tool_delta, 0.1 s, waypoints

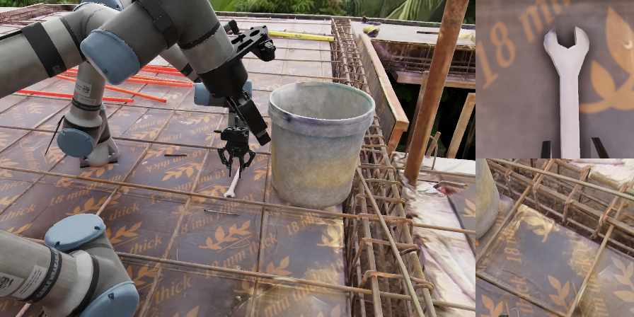R 37 312 605, 45 88 16, 31 1 -95, 88. L -11 695 1029, -7 94 -33, -98 -1 20, 31. Camera 728, 0 52 85, 100 0 0

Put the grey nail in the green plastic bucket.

R500500500 L509501477505495471501
